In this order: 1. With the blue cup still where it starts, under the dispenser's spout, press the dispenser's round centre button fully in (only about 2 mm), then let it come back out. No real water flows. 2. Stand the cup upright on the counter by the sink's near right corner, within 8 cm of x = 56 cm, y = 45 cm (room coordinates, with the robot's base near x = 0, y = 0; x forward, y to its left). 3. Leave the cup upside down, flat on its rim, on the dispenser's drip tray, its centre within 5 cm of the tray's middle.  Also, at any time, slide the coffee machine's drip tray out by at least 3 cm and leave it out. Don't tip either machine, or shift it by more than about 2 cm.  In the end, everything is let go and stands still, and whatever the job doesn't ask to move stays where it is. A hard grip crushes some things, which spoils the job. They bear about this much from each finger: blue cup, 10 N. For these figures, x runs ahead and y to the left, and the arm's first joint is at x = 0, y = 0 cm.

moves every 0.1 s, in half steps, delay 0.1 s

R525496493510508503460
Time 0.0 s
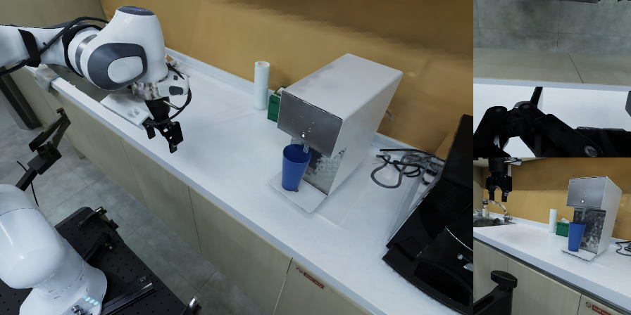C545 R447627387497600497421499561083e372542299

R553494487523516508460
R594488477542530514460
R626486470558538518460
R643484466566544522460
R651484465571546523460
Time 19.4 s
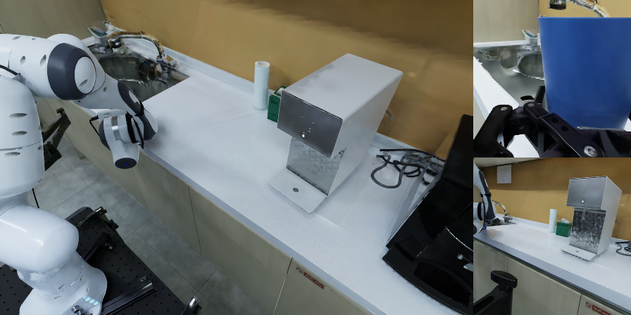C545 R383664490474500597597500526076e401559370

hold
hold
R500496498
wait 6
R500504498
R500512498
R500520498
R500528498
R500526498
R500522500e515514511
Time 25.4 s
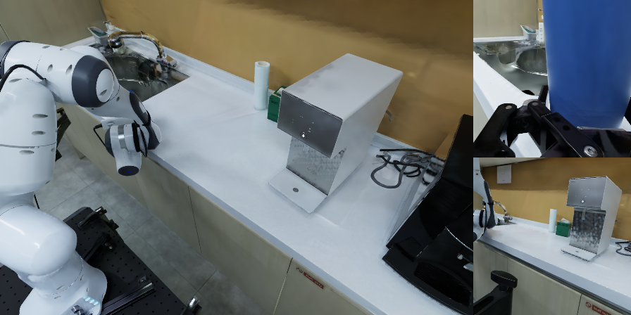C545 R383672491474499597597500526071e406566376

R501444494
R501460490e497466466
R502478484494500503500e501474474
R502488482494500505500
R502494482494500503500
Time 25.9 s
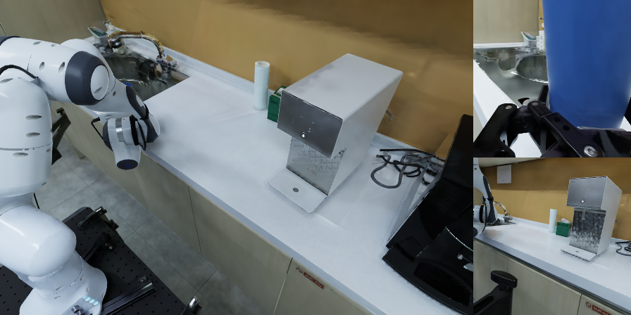C545 R382665493474498597597498526071e406562373

R500494484494500503500
R499492486
R499490490
R499490494
R502494498
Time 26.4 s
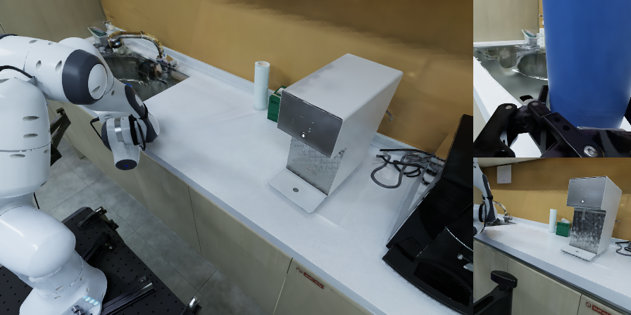C545 R382665491474500597597499526071e406561371

hold
R502504502
R500504504
R500504504
R500504504
R500504504
R500504504
R500504504
R500504504
R516482496502502498500
R529460489501502494500
R558428472505502485500
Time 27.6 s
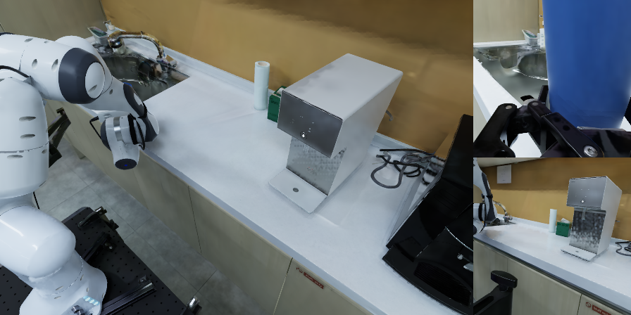C545 R383664490474500597597500526071e406559369

R578398454506500479500
R597398428507498465500
R608410409507498453500
R614438392508500443500
R615462384512500435500
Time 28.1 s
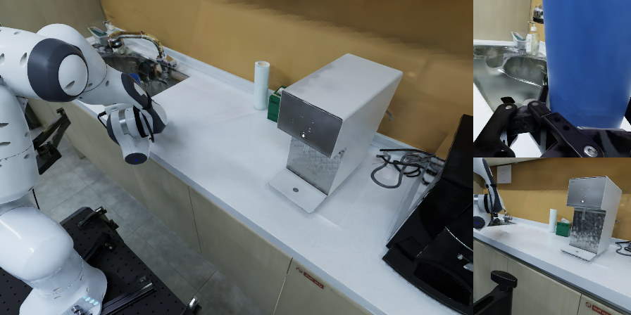C545 R400651484476499597596484523071e405551358

R613478380513500428500
R611482383517500426500
R609482385517500426500
R606480389519498426500
R606478391519498426500
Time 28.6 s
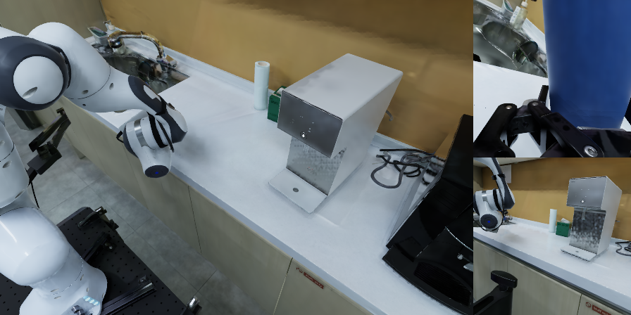C545 R424649465480503598581445518071e406546347

R606478393519498424500
R606480393516498422500
R604482395516498420500
R605482397516500414500
R605482399515500410500
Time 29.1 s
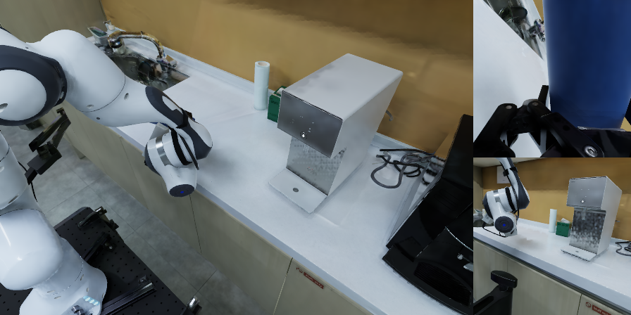C545 R448648447484504599548413511071e411545340

R601484406513500408500
R600484412513500406500
R593486423511500404500
R588488429509502403500
R580494438507502403500
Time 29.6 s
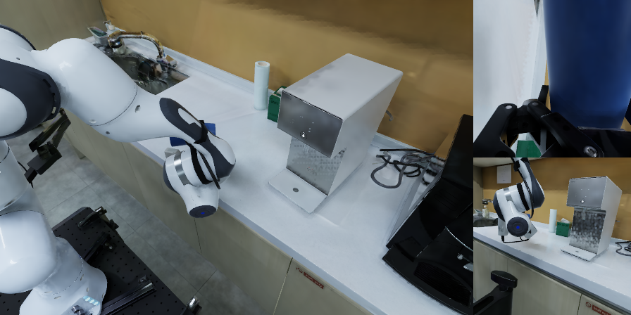C545 R470646429491506599495400505071e414544335

R575496444507502403500
R571500449505502403500
R568502451505502403500
R568504453503502403500
R566506453503502403500
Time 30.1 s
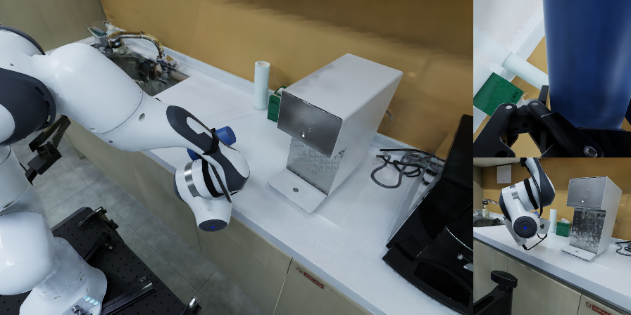C545 R485645419501506600441420506071e417545332

R572506451503504403500
R575506448503504403500
R597510440501508407500
R614512433499510412500
R630518429499510426500
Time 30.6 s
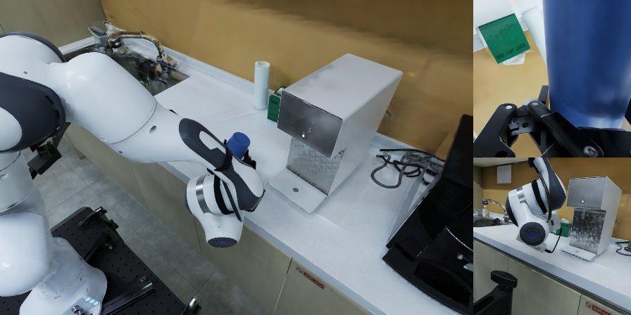C545 R500646409511504599408463511071e422547332

R638520430498510440500
R632522449498508454500
R621524468496506464500
R606522492497502474500
R593518507500500478500
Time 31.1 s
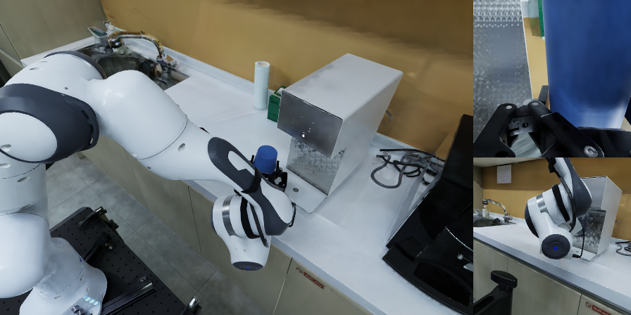C545 R523648397520502598402492520071e433554333

R584516518500498484500
R581516522501498486500
R577514527501496488500
R577514531501496492500
R557510527501496494500
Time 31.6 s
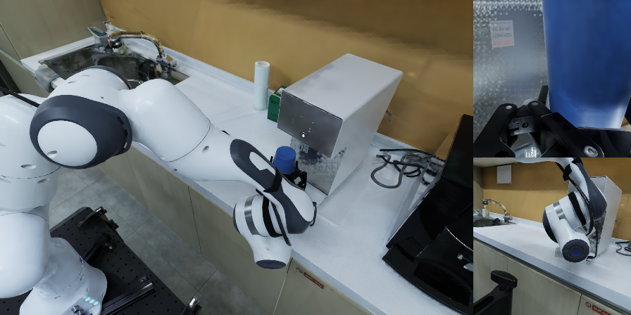C545 R537650399522501598402498522071e441561337

R536508519
R519506510
R511502505
R508500503
R506498503
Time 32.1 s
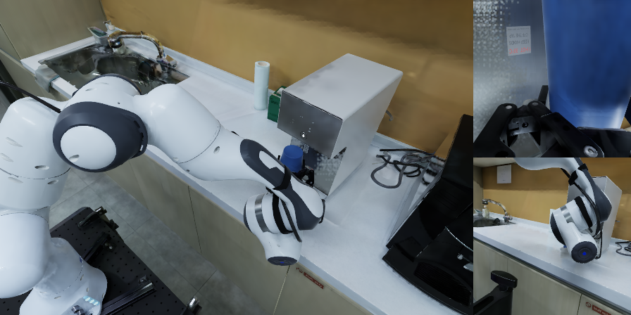C545 R542652402521501598402500521071e445565339

R506498501
hold
hold
hold
hold
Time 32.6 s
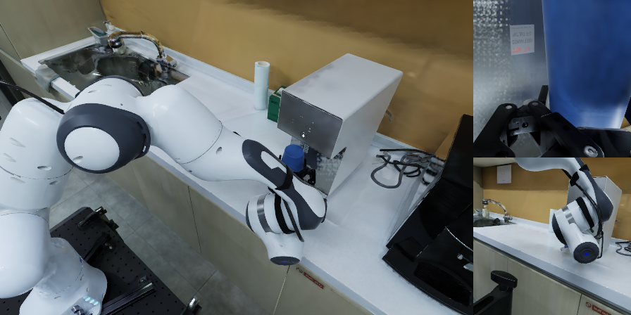C545 R543652402520501598402500520071e445566339

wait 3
R502504498
R508508497
R512514495
R514516495
R512514495
R508510497
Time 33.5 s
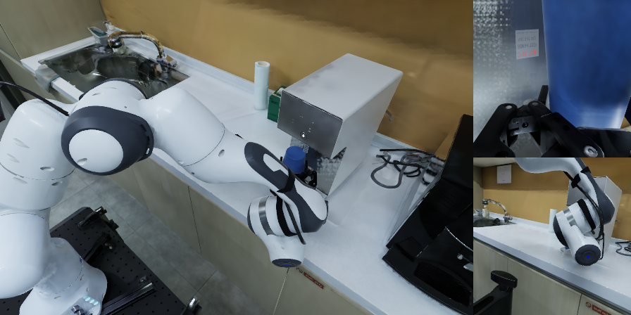C545 R544653401520500598402500520071e446567339

R504506500
hold
hold
hold
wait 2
R500500500500500500512
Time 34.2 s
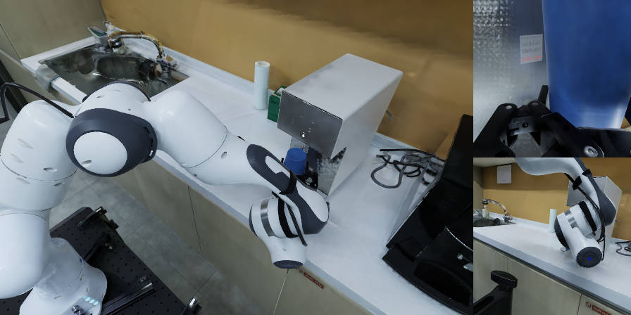C545 R545654401520500598402500520071e447568339

R500500500500500500512
R500500500500500500509
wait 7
R487490489
R476480478
R465470453
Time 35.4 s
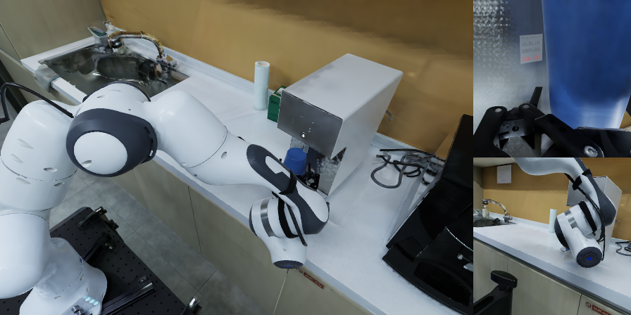C545 R545654401520500598402500520083e447568339

R455462428
R451464390
R448470362498500502500
R477484349504510520462
R503498349509518535462
